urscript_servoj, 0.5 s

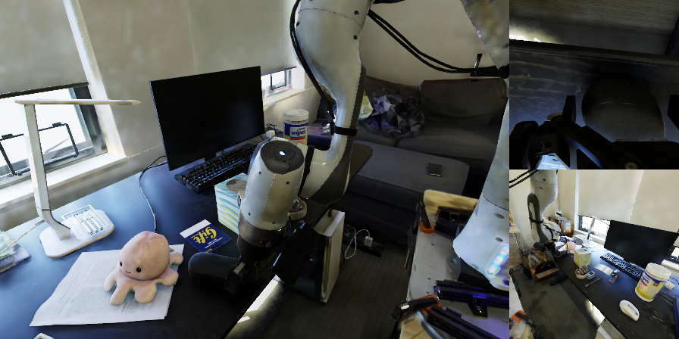R joints 2 36 24 -130 -90 160 105, 450 262 23, 29 -2 -96, -4 100 -3, 87. Camera 172 612 519, 50 -74 -44, -84 -54 -5
servoj([0.0281, 0.6207, 0.4104, -2.2608, -1.5678, 2.7999, 1.8265])
rq_move(2)

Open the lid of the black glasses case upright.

servoj([-0.2105, 0.7129, 0.6673, -2.1253, -0.8688, 2.5846, 0.9166])
rq_move(1)
